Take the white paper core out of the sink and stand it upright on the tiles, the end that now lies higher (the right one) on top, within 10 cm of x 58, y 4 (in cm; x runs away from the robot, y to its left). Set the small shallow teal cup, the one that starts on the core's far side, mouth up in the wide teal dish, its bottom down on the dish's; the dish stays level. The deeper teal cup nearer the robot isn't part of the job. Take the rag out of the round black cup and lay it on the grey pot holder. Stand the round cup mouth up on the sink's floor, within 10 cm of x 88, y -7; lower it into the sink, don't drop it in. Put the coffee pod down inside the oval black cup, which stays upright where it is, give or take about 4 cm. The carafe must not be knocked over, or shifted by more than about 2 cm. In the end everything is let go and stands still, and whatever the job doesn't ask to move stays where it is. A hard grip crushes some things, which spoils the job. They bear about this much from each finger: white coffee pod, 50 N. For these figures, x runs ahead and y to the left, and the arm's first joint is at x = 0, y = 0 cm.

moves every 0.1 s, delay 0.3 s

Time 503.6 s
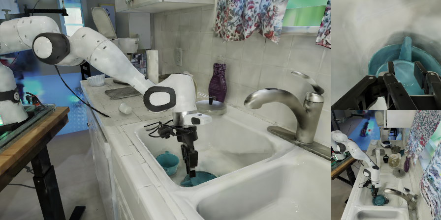C522 R524627402511594468485533593034e408523449

R442465526
R438467525
R439466524500501500500
R441464524
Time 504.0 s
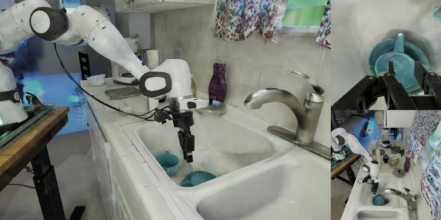C522 R520616407512594469484532593034e408504453

R442463525501502499500
R443462525501502498500
R445462525501502497500
R446462525501502497500
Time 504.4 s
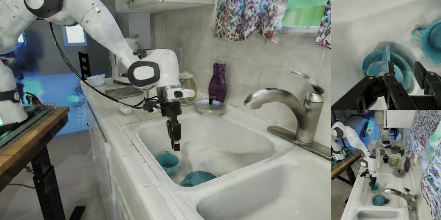C522 R509608414512595470484532593034e403487458

R447463526501502497500
R448464527501502496500
R449465528501502496500
R450466528501503495500
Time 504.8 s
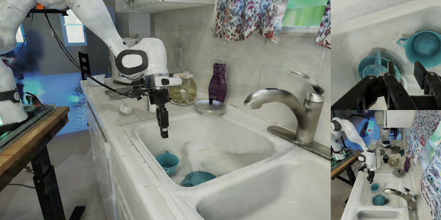C522 R499600422513595470485532594034e396473463

R451466529501503495500
R453467530501503494500
R454467531502503494500
R455468532502504493500
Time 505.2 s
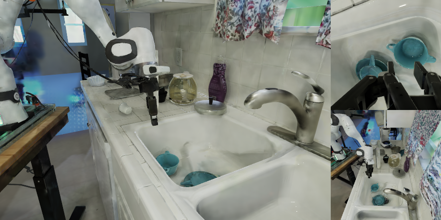C522 R490591430515594469488533594034e387462467

R457469533502504492500
R459471535503505492500
R460472537503505491500
R463474538503505491540
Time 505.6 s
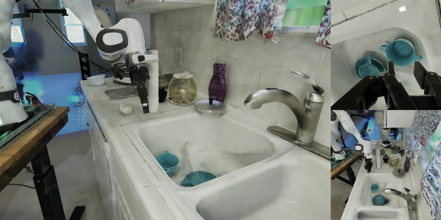C522 R482582439519593468492534594034e377453471

R464475539503506490540
R467477541503506490540
R469479541503507490540
R472481542503508489534
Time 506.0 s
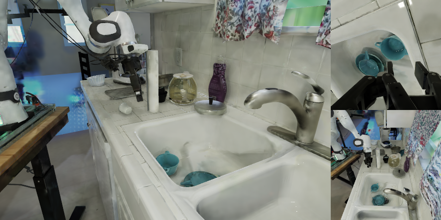C522 R476575450525591466498536593041e367447472

R475483542503509489525
R480486542502509488516
R484488542501510488508
R490492542501510487500
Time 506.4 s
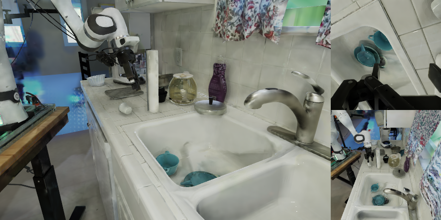C522 R472568464534587464508535593076e359443472

R495494542501511487500
R501496541500511486500
R507498540499511486500
R511502540499511486500
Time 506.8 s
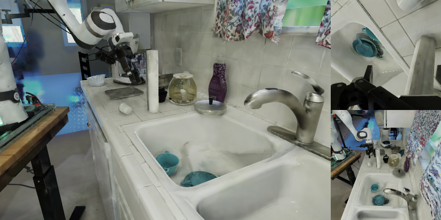C522 R471565478542582461521533592088e356442474

R515505539498511485500
R517507539498511485500
R518507539498511485500
R519507539498511485500
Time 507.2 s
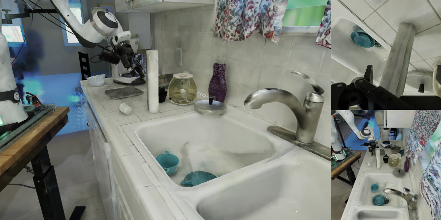C522 R474562492550575456535529589088e357443480

R521507539498511484500
R522507538498511484500
R523508537498510484500
R518508525499507489500
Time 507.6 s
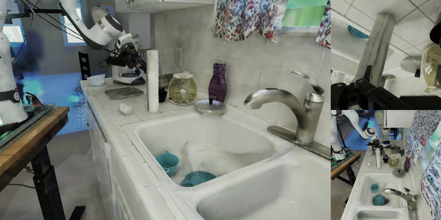C522 R479562505556566449549524584088e361448490

R518508521499506489500
R517507517499506490500
R516506516499506490500
R511506512499504493500
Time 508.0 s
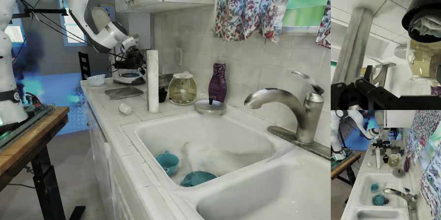C522 R485563516560557444559517579088e366455501

R510507509500503494500
R510507505500503495500
R509506502500502495500
R508506501500502496500
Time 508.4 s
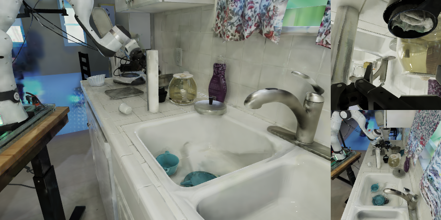C522 R490564522562551441564511576088e369461507

R507506500500501496500
R507505499500501496500
R508504499500501496500
R507503498500501496500
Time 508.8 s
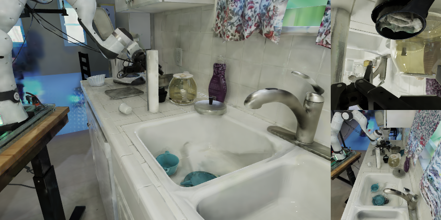C522 R493566524564549440565507575088e370464510

R504502497
R502502495
R500501495
R499501494
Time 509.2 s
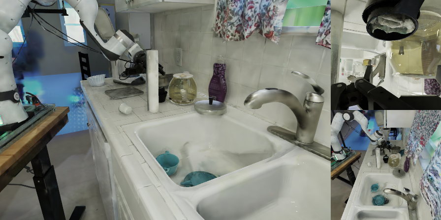C522 R495567526565547440566504575088e372466511

R498500494
R498500495
R497501496
R496501498
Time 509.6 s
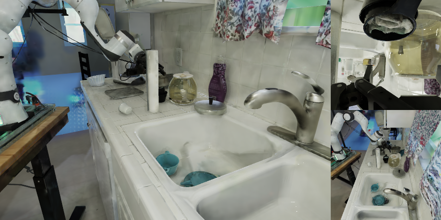C522 R496567525565546440566503575088e372467512

R496501499
R497501499
R498500499
hold
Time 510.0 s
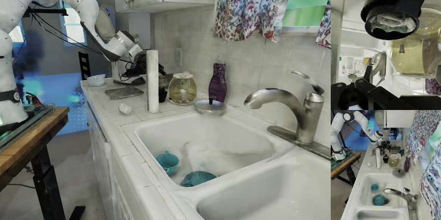C522 R496567525565545439567503574088e372467512

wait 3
R500505498501493503500
R501511496501486504500
R501518492502480506500
R499521489503477507500
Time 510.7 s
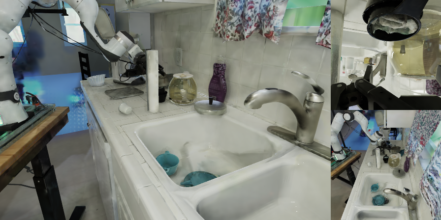C522 R496568524566545440566504575088e372467512

R497523488503478508500
R496523489503480508500
R496521494503487506500
R497519498502492504500
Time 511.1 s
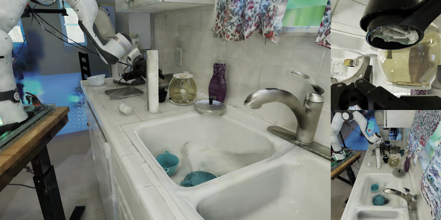C522 R497573523575548454549506587088e372465510

R499514502501496502500
R501512504
R503510503
R504510503
